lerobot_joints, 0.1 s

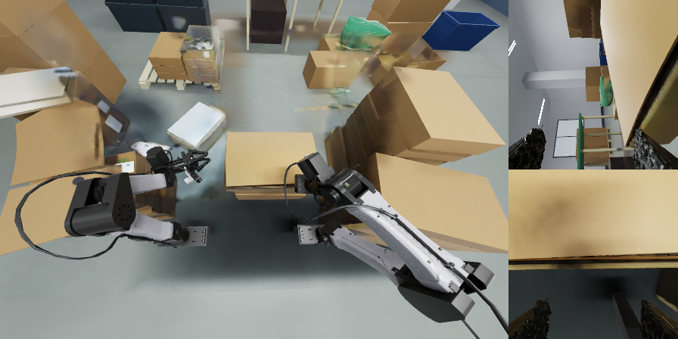R joints 35 66 56 -65 12 34, 204 -210 183, 32 -2 -95, -2 -100 1, 60. L joints 11 102 32 41 77 118, 334 205 153, 37 -93 -10, -5 8 -100, 59. Camera 57 -1 752, 34 -1 -94, -2 -100 1
{"right_j1.pos": 34.7, "right_j2.pos": 65.7, "right_j3.pos": 56.4, "right_j4.pos": -65.4, "right_j5.pos": 11.5, "right_j6.pos": 33.5, "right_grip.pos": 64, "left_j1.pos": 10.9, "left_j2.pos": 101.8, "left_j3.pos": 31.6, "left_j4.pos": 41.4, "left_j5.pos": 77.2, "left_j6.pos": 117.8, "left_grip.pos": 63}

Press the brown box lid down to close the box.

{"right_j1.pos": 34.8, "right_j2.pos": 64.6, "right_j3.pos": 58.0, "right_j4.pos": -67.1, "right_j5.pos": 11.7, "right_j6.pos": 33.4, "right_grip.pos": 64, "left_j1.pos": 10.8, "left_j2.pos": 102.2, "left_j3.pos": 31.7, "left_j4.pos": 41.1, "left_j5.pos": 77.2, "left_j6.pos": 118.0, "left_grip.pos": 64}
